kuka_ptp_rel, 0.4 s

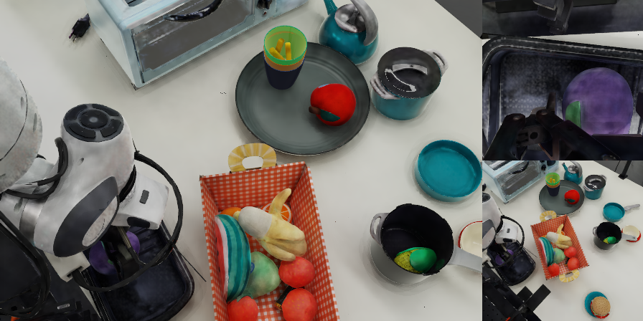R joints 7 16 9 -158 -10 163 30, 302 107 32, -20 -5 -98, 6 100 -6, 82. Camera 280 -258 960, 28 35 -89, 78 -63 0

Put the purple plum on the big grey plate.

PTP_REL {A1 -0.35, A2 -0.17, A3 0.23, A4 -0.10, A5 -0.54, A6 0.06, A7 0.32}
GRIP(27.7)
